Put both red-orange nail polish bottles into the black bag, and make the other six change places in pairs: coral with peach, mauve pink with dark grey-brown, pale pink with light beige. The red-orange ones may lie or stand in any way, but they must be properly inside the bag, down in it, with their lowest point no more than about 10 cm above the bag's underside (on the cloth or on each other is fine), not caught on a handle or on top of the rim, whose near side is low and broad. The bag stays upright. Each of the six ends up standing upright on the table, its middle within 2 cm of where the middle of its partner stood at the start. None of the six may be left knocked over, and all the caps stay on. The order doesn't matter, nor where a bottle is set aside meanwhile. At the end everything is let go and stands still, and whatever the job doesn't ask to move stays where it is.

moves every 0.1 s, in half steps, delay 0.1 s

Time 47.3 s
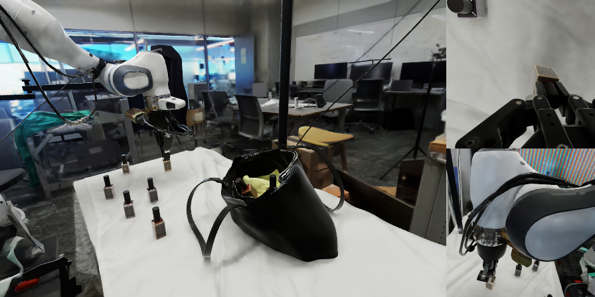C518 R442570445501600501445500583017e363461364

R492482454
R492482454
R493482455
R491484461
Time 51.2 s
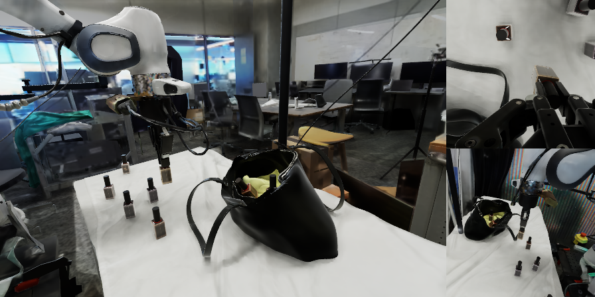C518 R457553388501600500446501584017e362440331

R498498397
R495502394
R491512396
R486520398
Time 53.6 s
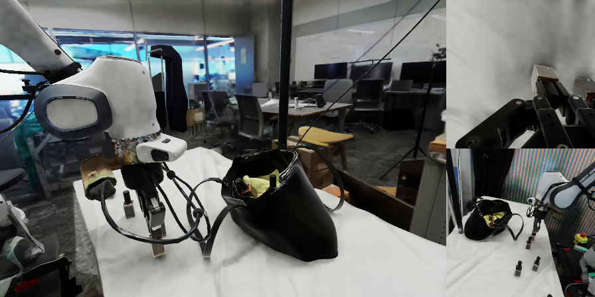C518 R457579353502600500444501583017e371438325

R491514492
R491512492
R491512492
R492512494
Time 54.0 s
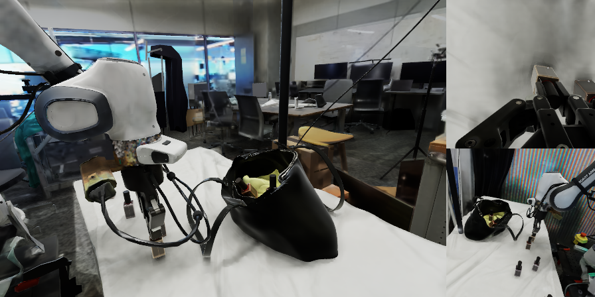C518 R457580353502600500445501583017e372438325

R494508495
R497504497
hold
hold
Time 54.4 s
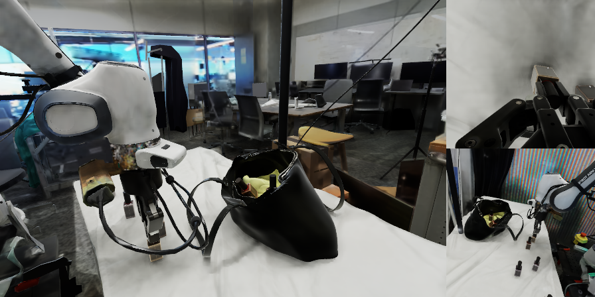C518 R456581352500600500445500583017e373438324

hold
hold
R502500501500500500530
R502500501500500500530
R502498501500500500528
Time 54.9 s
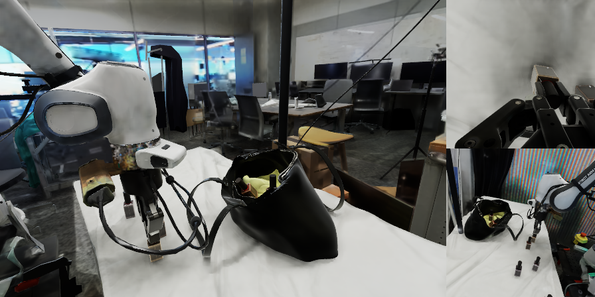C518 R456581352500600500445500583023e373438324

R500498500500500500518
R500478500500500500509
R500458500
R499430507
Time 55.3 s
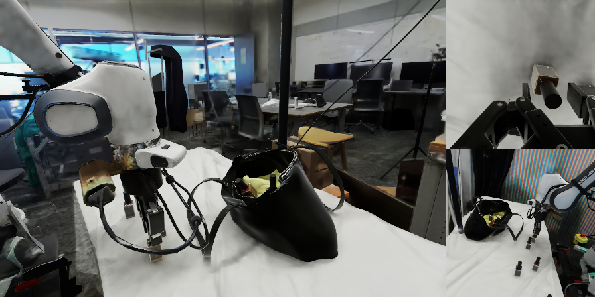C518 R456581352501600500445500583046e372438325

R494406516
R488398537
R482398556
R479422569
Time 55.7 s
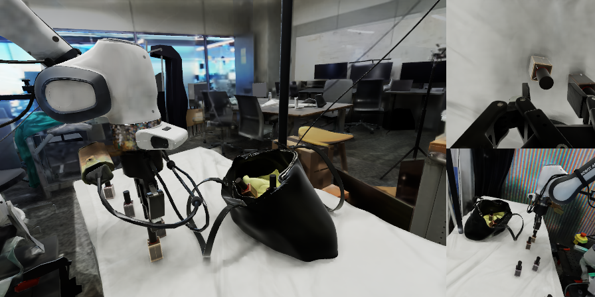C518 R457571354500600499446501584047e364439328

R477448572
R479468566
R479484550
R482498540503502505500
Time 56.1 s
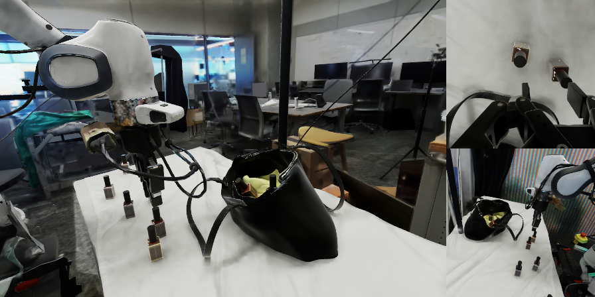C518 R456564363503600498444503583047e356440330

R483508533503502505500
R484514531505502507500
R488516529505502504500
R497514526505502504500
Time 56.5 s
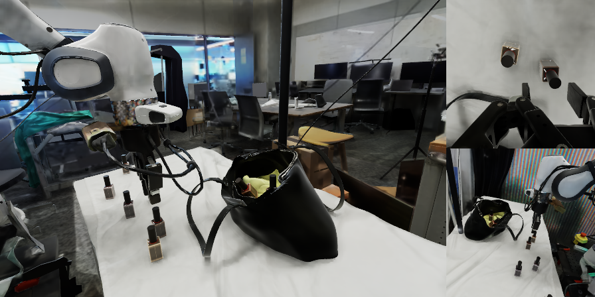C518 R454565366502600498444503583047e356440330

R501514524505502504500e533492488
R499514523
R502514523
R502510520
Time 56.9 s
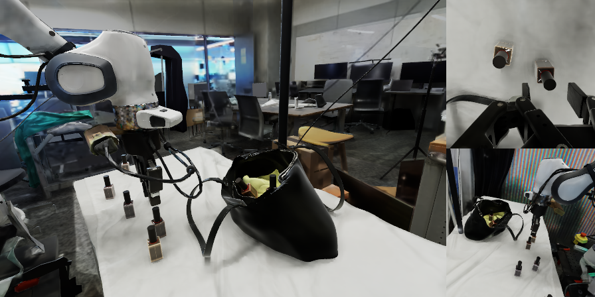C518 R453568368501600498444502583047e359440330

R503504515
R503500513
R504498511
R502496510
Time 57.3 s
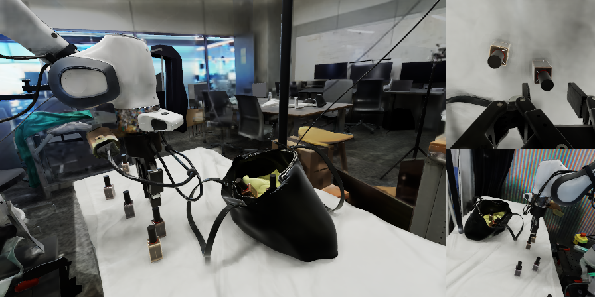C518 R453569369501600499444501583047e361440329

R502496510
R502498507
R501498506
hold
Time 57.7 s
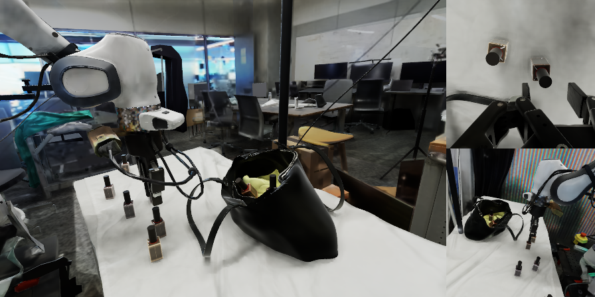C518 R453568370501600500444501583047e362440329

hold
hold
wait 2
R497522497
R497544497
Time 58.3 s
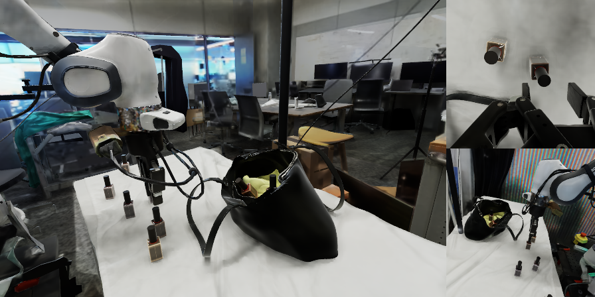C518 R454568370500600500444500583047e362439329

R497562497
R497574500
R497566500
R495554503
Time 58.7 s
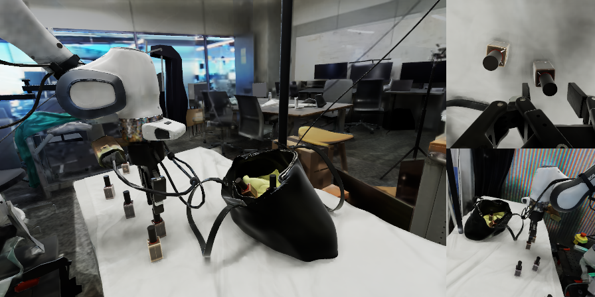C518 R454575369501600497444503583047e370439327

R495536506507502501500
R496522505
R496514502503500500490
R494508498501500498490
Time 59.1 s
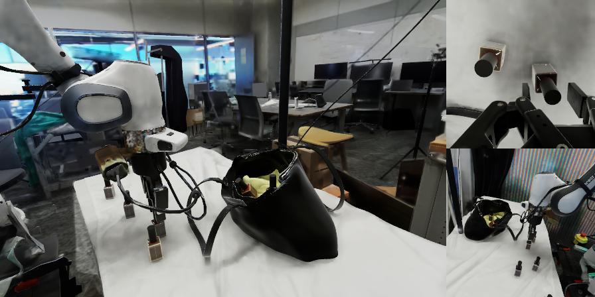C518 R454580370500600500445500583047e378439323

R494506498500500497487
R495506496500500497494
R495506496500500497466
R497504495498500499470
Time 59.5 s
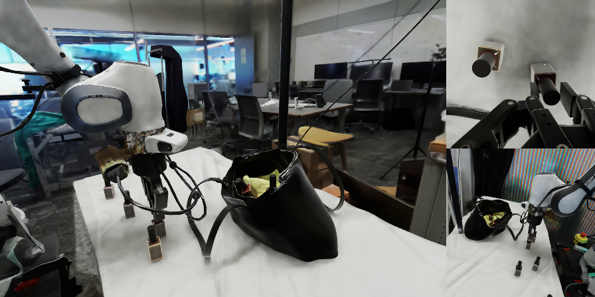C518 R454580371500600500444500583028e379439322

R497502495498500499474
R498500496498500499483
R498484499498500499484
R497468500498500499484
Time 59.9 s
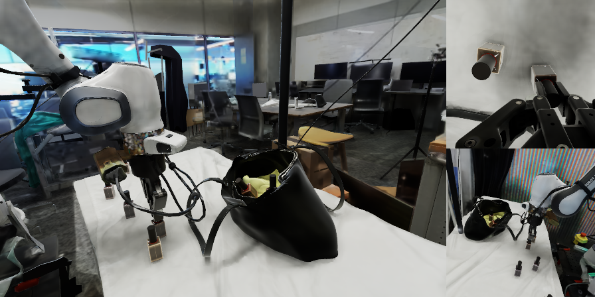C518 R453581370500600500445500583017e378439323

R499454517
R500444534
R502448548
R501456555
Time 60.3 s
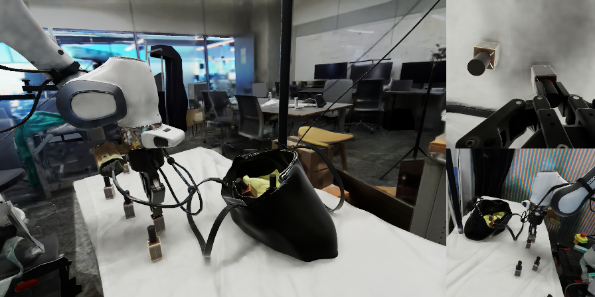C518 R453577373502600500445501584017e373439326

R499466551
R498476546
R500480537501500506490e524498486
R501484530499500507490
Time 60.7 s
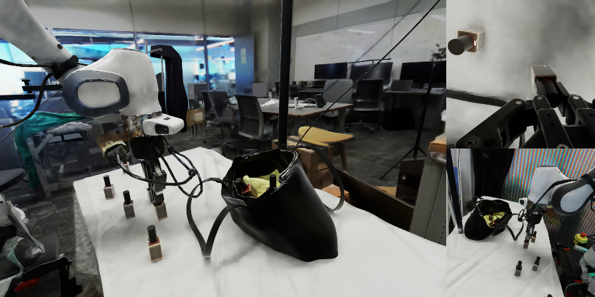C518 R452573380503600500445502583017e370439328

R503484528499500507490
R500486528501500508490
R501486530501500508490
R501486527502500507490
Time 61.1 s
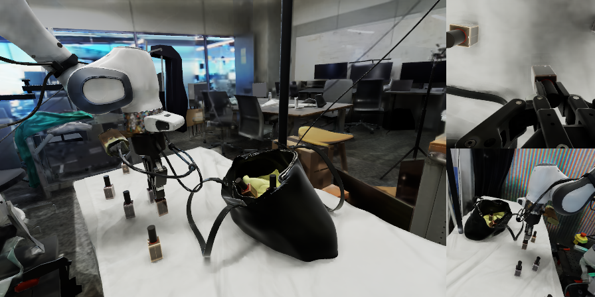C518 R452573382504600499445502583017e372439327

R505488519502500507490
R504488514501500506490
R506490508499498507490
R505490507499498507490
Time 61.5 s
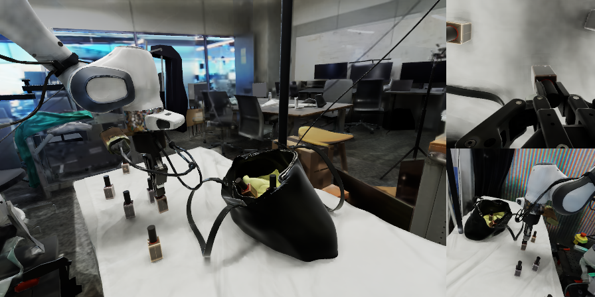C518 R452572385503600500445502584017e374439326

R505490507499500507490
R505490507
R505490507
R503494505
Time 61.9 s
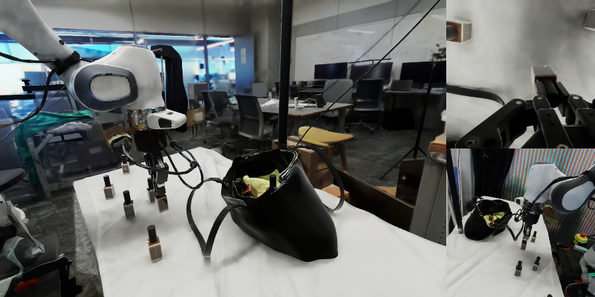C518 R452572385502600500445501584017e375439325

R500496503
hold
hold
hold
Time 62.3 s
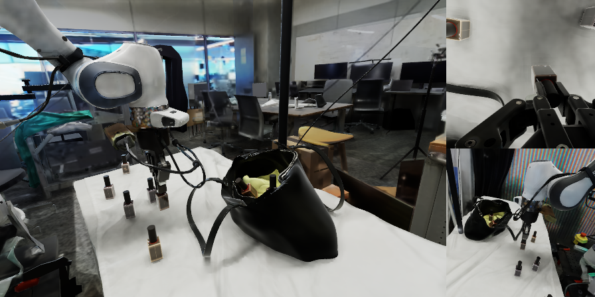C518 R453571386499600500445499584017e377439324

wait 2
R501502496
R501502496
R501502496
R501502496
R499498510
R498494524
R496490546
R496486564
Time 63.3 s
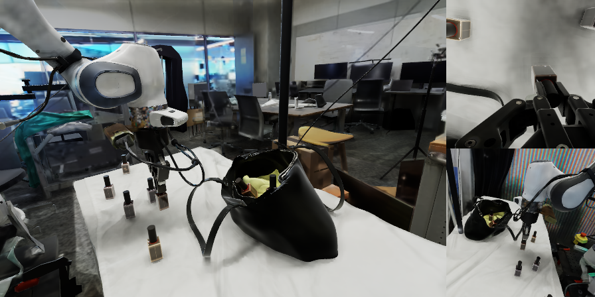C518 R453571387501600498445502583017e378439324

R494482586506500505490
R492480600509500508490
R489480610509500511490
R482486612508502512490
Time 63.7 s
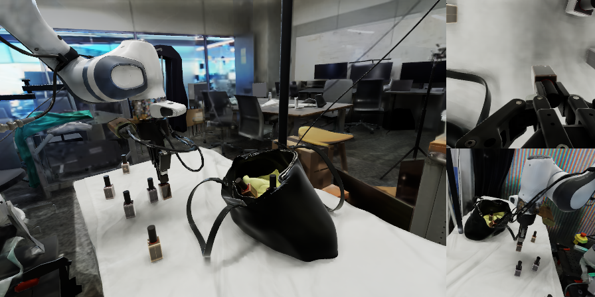C518 R452567397505600497444505583017e387440319

R477490611507502511490
R476494610505502509490
R471502606502500510490
R465506604501500508490
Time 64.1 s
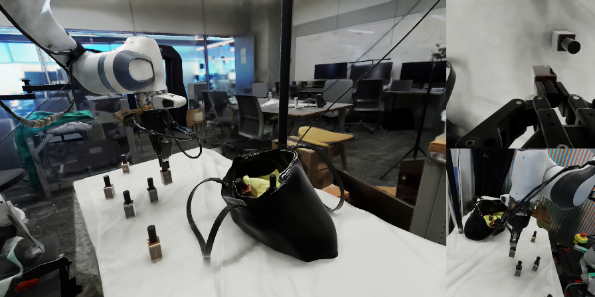C518 R450564412504600499445503583017e397443319

R459516602501500508490
R456522599501500508490
R455528598501500508490
R458534598499500507490
